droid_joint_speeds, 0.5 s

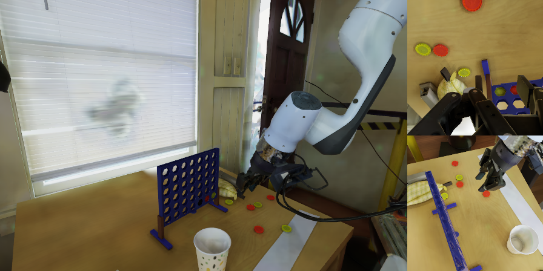R joints -8 7 9 -145 -79 164 105, 510 24 143, 41 -24 -88, 49 87 -1, 46. Camera 363 636 479, 43 -87 -25, -89 -45 1

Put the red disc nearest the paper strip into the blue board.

[-0.24, 0.19, 0.18, -0.04, 1.05, 0.01, -0.97, 0.47]
